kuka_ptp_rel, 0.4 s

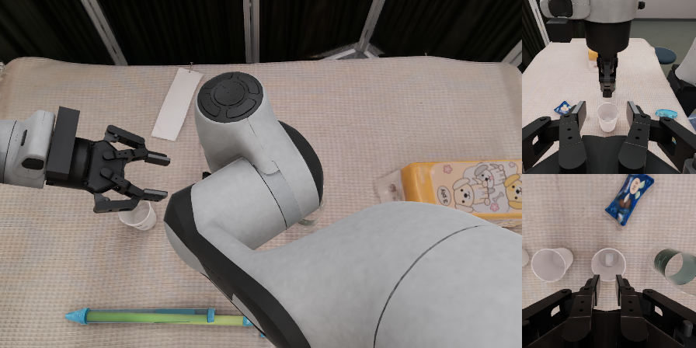R joints 25 -3 11 -142 1 139 -13, 376 31 183, 1 0 -100, 7 -100 0, 21. L joints 0 -19 18 -155 -56 107 90, 366 164 271, 7 -86 -50, -100 -8 0, 49. Camera 158 -18 852, 36 3 -93, 7 -100 0

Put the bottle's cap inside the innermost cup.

R: PTP_REL {A1 -0.07, A2 -1.89, A3 0.03, A4 0.91, A5 0.48, A6 -2.79, A7 -0.37}
R: GRIP(20.7)
L: GRIP(49.2)
